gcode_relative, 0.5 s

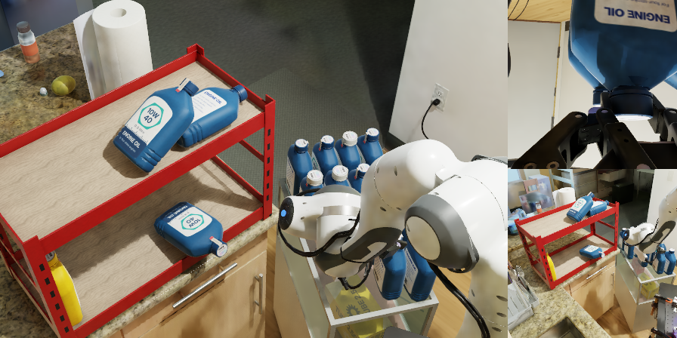R 209 -397 92, -67 -50 -55, 61 -79 -1, 37. Camera 198 617 1315, 24 -65 -72, -94 -35 0

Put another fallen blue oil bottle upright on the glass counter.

G91 G1 X-3.8 Y-8.9 Z-10.8 A0.6 B-0.7 C1.3 S0.0
